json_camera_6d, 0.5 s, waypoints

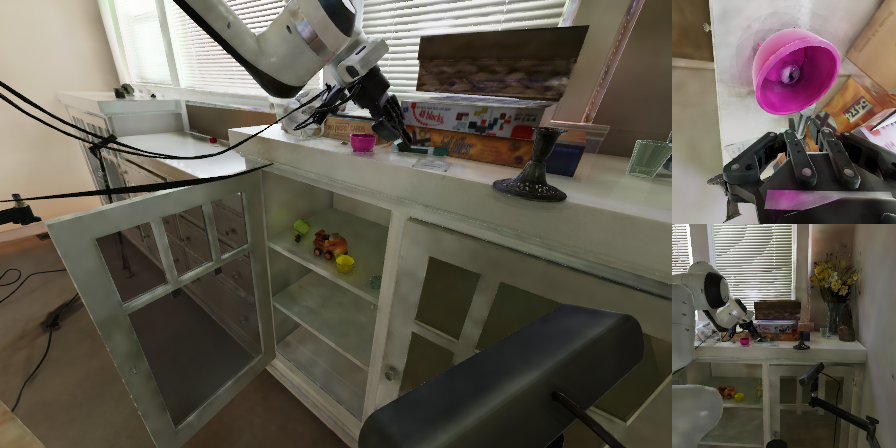R 150 -179 603, 62 66 43, 31 -71 64, 27. Camera 136, 3 -89 -46
{"arm": {"position": [0.150, -0.179, 0.603], "rotation": [-0.719, 0.263, 0.643, 0.312, -0.706, 0.636], "gripper": 0.027}}

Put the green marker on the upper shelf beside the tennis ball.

{"arm": {"position": [0.153, -0.178, 0.608], "rotation": [-0.717, 0.252, 0.650, 0.321, -0.708, 0.628], "gripper": 0.027}}
